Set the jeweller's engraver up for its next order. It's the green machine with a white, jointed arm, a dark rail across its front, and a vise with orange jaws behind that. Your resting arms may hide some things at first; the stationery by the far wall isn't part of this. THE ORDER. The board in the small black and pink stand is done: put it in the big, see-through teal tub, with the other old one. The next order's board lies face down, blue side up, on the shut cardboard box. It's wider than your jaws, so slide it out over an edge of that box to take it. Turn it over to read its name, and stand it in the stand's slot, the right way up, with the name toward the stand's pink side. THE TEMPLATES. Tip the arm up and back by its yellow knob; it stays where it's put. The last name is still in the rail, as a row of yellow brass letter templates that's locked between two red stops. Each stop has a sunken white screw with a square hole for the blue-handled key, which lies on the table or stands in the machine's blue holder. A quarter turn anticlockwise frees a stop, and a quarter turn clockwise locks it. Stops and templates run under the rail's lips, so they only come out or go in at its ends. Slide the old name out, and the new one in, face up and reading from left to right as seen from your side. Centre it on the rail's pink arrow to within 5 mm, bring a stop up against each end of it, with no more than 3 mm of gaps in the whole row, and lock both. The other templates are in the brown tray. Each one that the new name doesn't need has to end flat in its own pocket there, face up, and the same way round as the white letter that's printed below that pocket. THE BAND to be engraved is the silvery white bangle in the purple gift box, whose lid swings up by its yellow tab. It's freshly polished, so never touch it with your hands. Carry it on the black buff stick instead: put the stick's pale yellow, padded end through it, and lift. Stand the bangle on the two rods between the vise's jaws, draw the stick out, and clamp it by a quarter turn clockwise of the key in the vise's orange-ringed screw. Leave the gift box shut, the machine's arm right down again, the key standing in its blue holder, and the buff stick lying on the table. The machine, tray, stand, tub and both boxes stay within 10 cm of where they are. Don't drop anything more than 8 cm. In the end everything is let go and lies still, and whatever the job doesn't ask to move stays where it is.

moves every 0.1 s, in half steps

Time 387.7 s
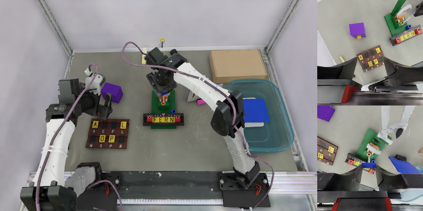C561 R501704380481592534587500549043 L439691358529571564591500459091

hold
hold
hold
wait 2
R500502498
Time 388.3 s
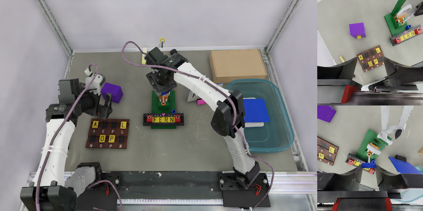C561 R501703380480592535587500549043 L439691358529571564591500459091

R500506498
R500510498497500497490
R500514498
R500516498
R500518498495500497490
R500522498495500495490
R500524498495500495490
R500528498493500494490
R502532500493500494490
R502536500494502492490
R500538500492500492490
R500538498492500492490
R502538500492500492490
R500538500492500492490
R500538500492500492490
R500538498492500492490
R503538497492500492490
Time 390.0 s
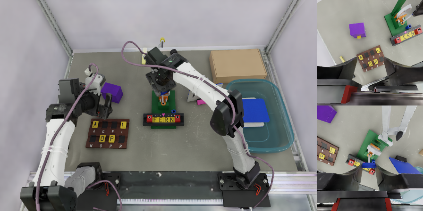C561 R500703381480592535587501549043 L439691358529571564591500459091

R505532495494500492490
R505518495495500495490
R505508495
R505506495
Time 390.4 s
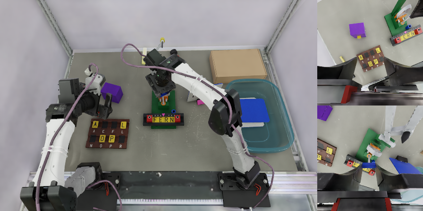C561 R501707381482593533587499549043 L439691358529571564591500459091

R505506495
R503504495
R503504495
R503504495
R503502495
R503500497
R503498497
R503498497
R503498497
R503498497
R503498497
R503498497
R503498497
R503498497
R503498497
R503500497500500500490
R502500499502500500490
R502504499505498503490
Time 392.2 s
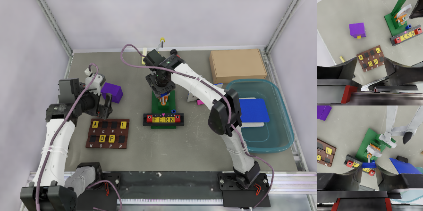C561 R500708381483593533587499549043 L439691358529571564591500459091

R502508499509496504490
R502506499511496507490
R500506500509496504490
R499506504506496501490
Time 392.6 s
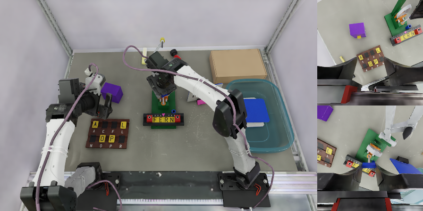C561 R501708380480591535587500549043 L439691358529571564591500459091

R497506503
R497508503504498499490
R499506504504502499490
R499508504502510499490
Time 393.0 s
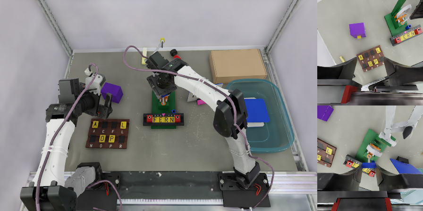C561 R501708380479591536587500549043 L439691358529571564591500459091

R501508502502520499490
R501508504502530499490
R501508504500538498490
R503508505500542498490
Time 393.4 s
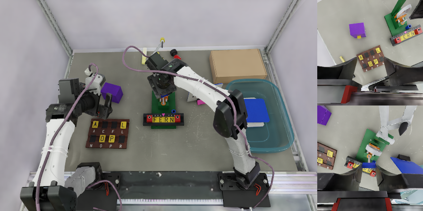C561 R501708380483591538591500541043 L439691358529571564591500459091

R500506506500546498490
R500506506500546498490
R500506506500548498490
R500506506500548498490
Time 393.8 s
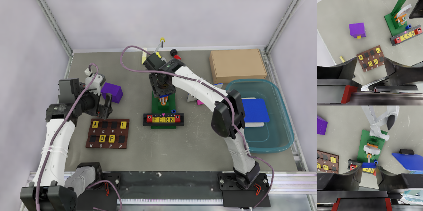C561 R502708380490591540597500524043 L439691358529571564591500459091

R500506506500548498490
R500506506500546498490
R501506504502548499490
R501506504502548499490
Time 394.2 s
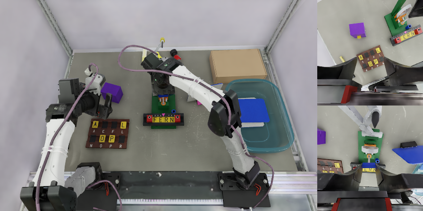C561 R502708381497591541600500505043 L439691358529571564591500459091

R501506504502548499490
R499506504502544499490
R499506504502542499490
R499506504502534499490
